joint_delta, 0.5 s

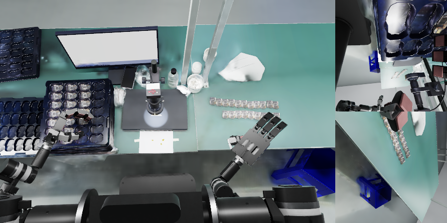R joints 95 -77 -131 -111 -90 86 63, 350 -484 274, 93 0 -36, -1 -100 -1, 117, tips -37 84 167, 68 210 227, 65 238 202, 64 257 170. L joints 80 38 115 99 -3 -5 73, 415 345 266, 29 -86 41, -61 16 78, 90, tips -28 -94 162, 4 -189 194, -1 -215 170, -1 -233 140. Camera 60 -48 1466, 34 -2 -94, -4 -100 1

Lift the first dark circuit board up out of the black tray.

Ri500500500m500500500r500500500 L503506499492506507502499t499500500i501500500m500500500r501501499
